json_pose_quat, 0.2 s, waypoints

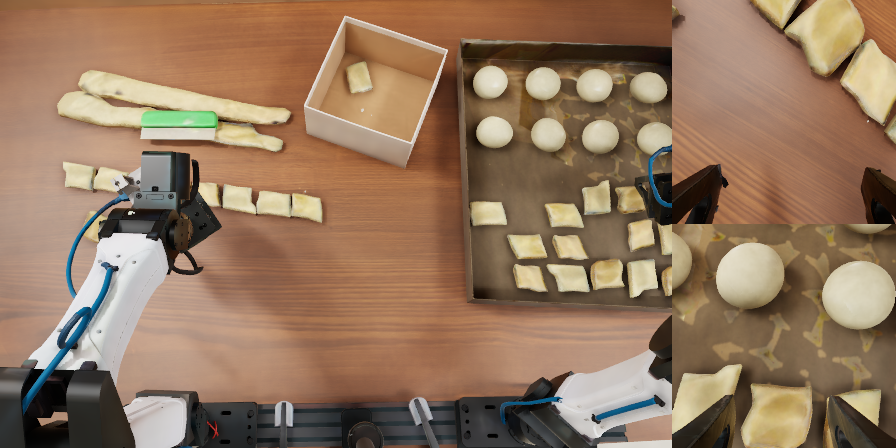R 352 -477 85, 63 9 -77, 13 -99 -1, 47. L 292 272 78, 31 20 -93, 56 -83 1, 69. Camera 38 27 919, 29 0 -96, -2 -100 -1
{"right": {"position": [0.352, -0.477, 0.085], "rotation": [0.026, -0.940, -0.061, -0.335], "gripper": 0.047}, "left": {"position": [0.292, 0.272, 0.078], "rotation": [0.049, -0.939, -0.291, -0.180], "gripper": 0.069}}

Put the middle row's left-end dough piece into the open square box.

{"right": {"gripper": 0.049}, "left": {"position": [0.301, 0.322, 0.068], "rotation": [0.081, -0.903, -0.389, -0.167], "gripper": 0.070}}
